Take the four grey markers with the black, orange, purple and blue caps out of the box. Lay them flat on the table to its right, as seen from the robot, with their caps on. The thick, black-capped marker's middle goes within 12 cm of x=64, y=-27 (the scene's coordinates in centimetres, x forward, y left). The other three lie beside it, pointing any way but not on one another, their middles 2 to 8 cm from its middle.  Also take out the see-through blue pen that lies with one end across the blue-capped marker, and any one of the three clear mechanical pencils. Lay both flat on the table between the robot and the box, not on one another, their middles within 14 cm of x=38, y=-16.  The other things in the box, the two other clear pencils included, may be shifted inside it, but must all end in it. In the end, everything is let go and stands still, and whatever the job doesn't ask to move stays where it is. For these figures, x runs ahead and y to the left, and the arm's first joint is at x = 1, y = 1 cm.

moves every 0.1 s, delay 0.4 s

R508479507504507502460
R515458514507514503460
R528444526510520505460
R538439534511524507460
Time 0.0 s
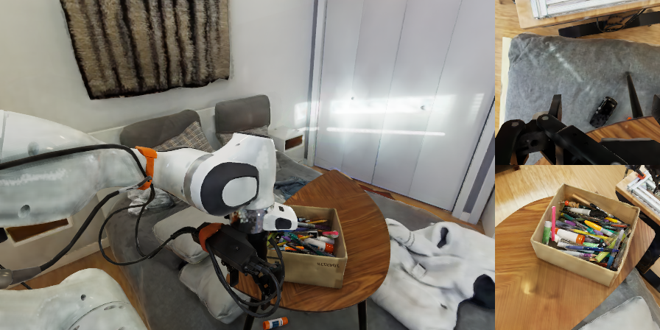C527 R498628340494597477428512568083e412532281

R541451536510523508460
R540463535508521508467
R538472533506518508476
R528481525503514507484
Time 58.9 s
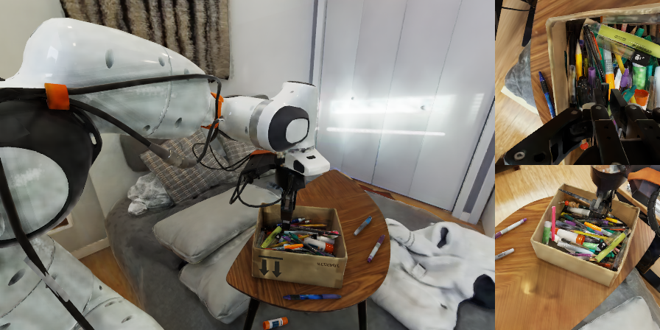C527 R522613380495600492525509596008e443522303

R503498505
R502499505
R502499504
R502499503
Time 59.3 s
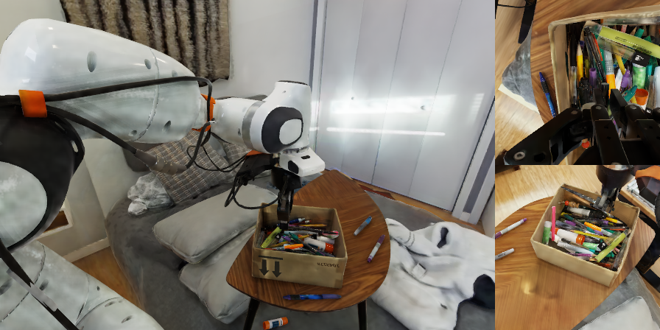C527 R521613380497600493526507596008e441522300

R502499502
R502499501
R502499501
R502499501
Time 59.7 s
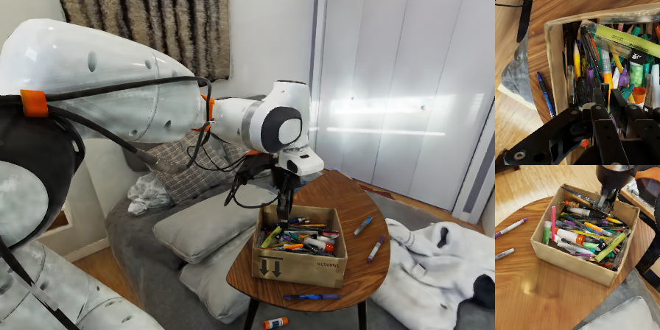C527 R522613381498600494527506596008e441522300

hold
hold
hold
hold
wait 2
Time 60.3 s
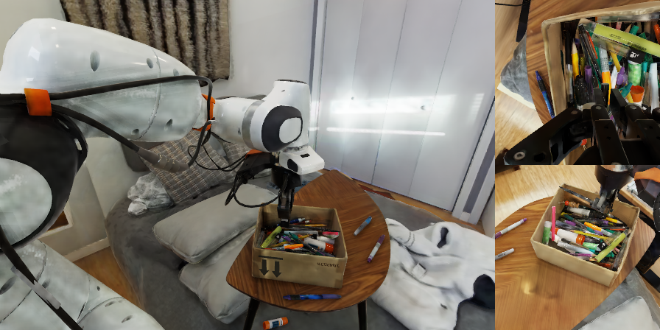C527 R522612381499600494527506596008e441522300

hold
hold
hold
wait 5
R493493489505498500492
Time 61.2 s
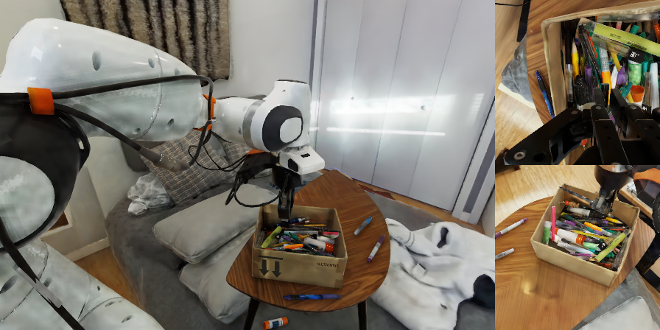C527 R522613381498600493527507596008e441522300

R486486478510495499492
R481482470514493499492
R474487460517492498492
R469495455520491498492
R468502458520491497492
R470518465521490496492
R473530472521490496492
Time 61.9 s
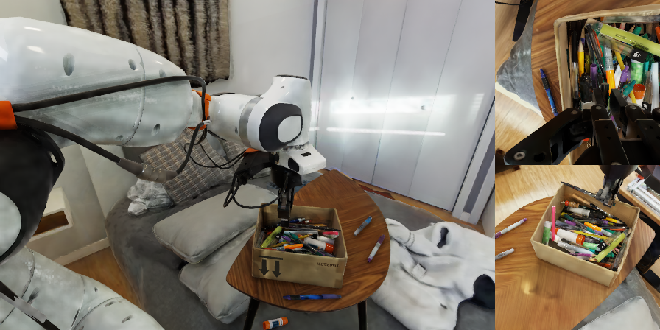C527 R521609377499600498524502597008e437524294

R477537478520491496492
R482544485520491496492
R486547491520491495492
R490546495519491495492
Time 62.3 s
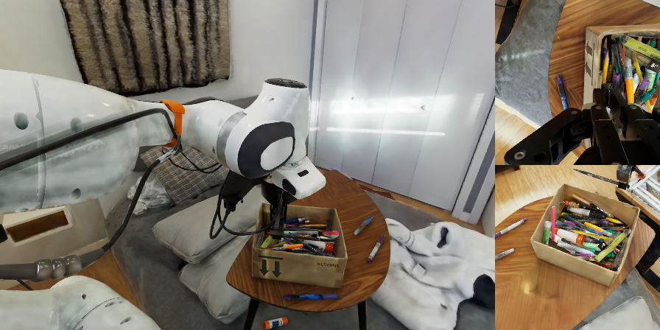C527 R514608365499599514516487598008e426531275

R492548498517493495492
R494545500514494495492
R496541501511496495492
R497535501509497496492
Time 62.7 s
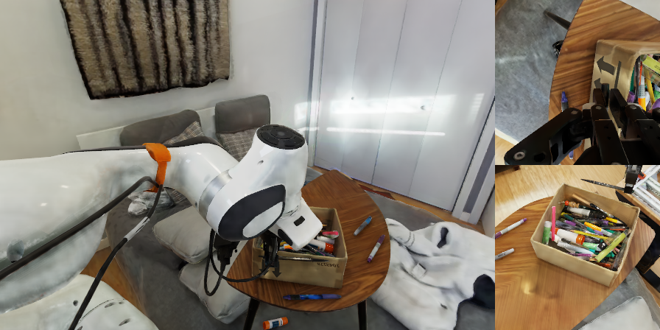C527 R510620359498595530508470595008e420539264

R499523501506498496492
R501520500504499497492
R502518500502500497492
R503519499502500497492
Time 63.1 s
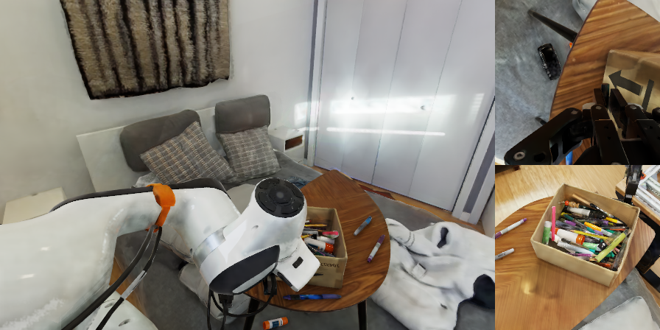C527 R509631359497591540502460591008e419542260

R502519499
R502516500
R502515500
R502514501
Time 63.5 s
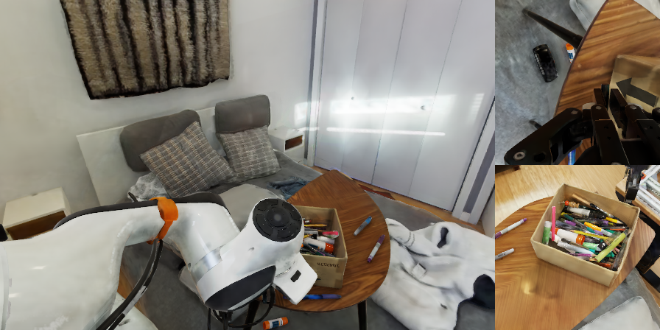C527 R508637359498590544500456590008e421542259

R501512501
R501512501
R501511501e508500497
R501509501e507501496
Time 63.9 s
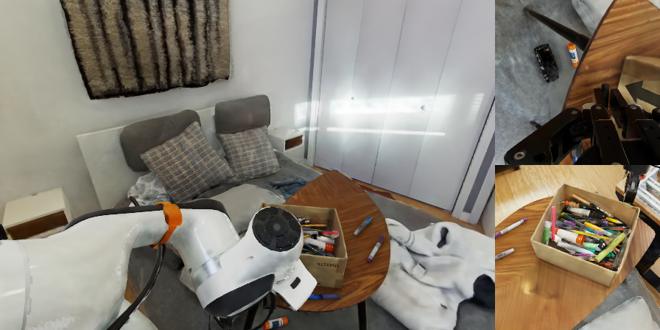C527 R508641359498590544500456590008e422540261

R501507502
R500505503
R500504503
R500504503
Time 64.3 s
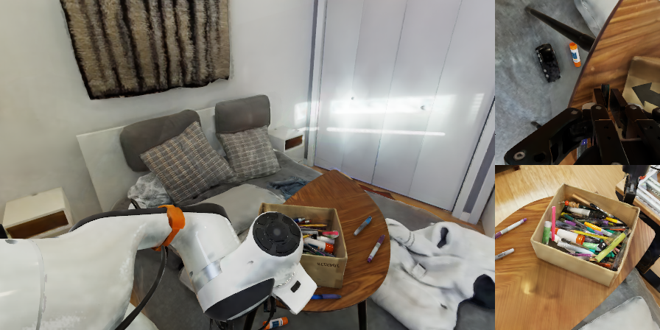C527 R508643358498590544499456590008e423540261

R500504503
R500504502
R500503501
hold
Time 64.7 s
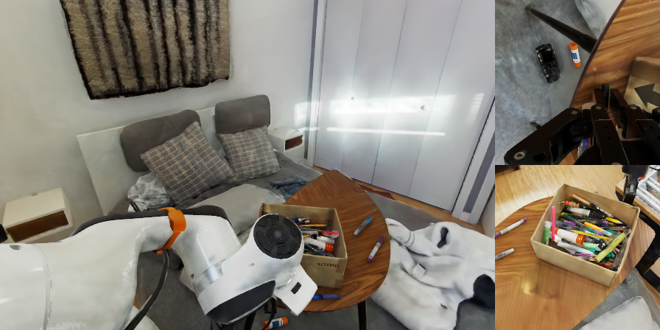C527 R508644358498590544499456590008e424540261

hold
hold
hold
R500499500500500500514
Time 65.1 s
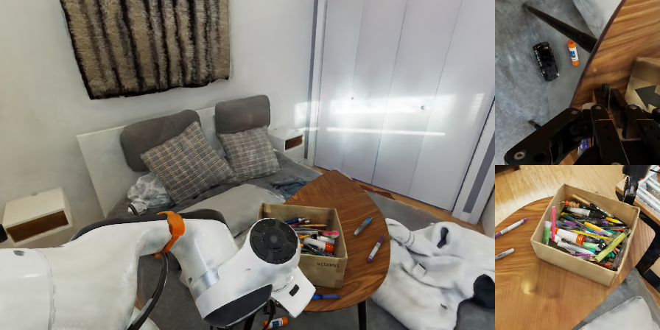C527 R508645359500589546499454589008e424540260

R500499500500500500511
R500499500500500500511
hold
hold
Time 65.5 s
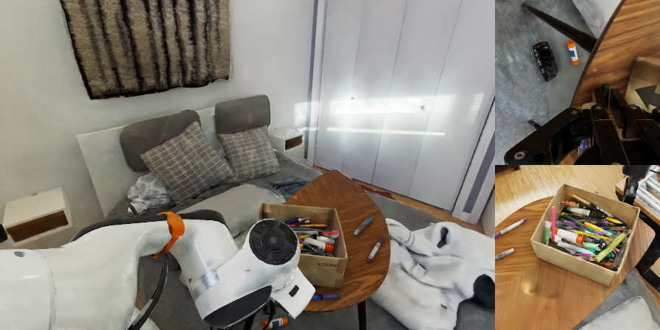C527 R508645359500589546499454589008e425540260

hold
hold
hold
hold
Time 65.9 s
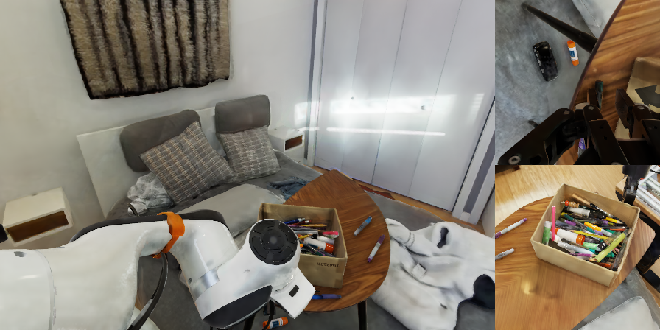C527 R508645359500589546499454589019e425540260

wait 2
R501478490497501499500
R501457481494503497500
R507436482490505494500
R511424488488506491500
R517429509486507490500
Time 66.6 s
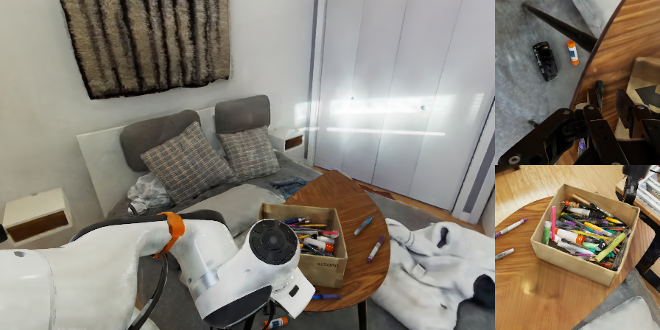C527 R508644359500589546499454589019e423541260

R521440527484507491500
R523463538484506493500
R524482544484505495500
R526496545484505496500
